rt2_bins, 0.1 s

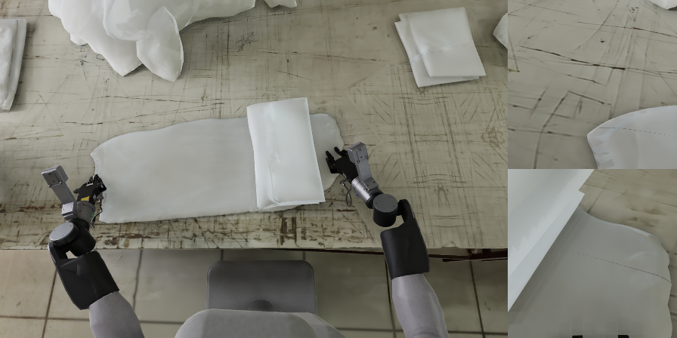R 529 -235 18, 81 37 -46, 42 -91 0, 23. L 446 526 16, 78 20 -59, 29 -96 5, 9. Camera 157 -1 974, 32 2 -95, 0 -100 -2

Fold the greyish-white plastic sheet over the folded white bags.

0 128 128 128 128 128 128 167 128 127 137 125 125 127 255
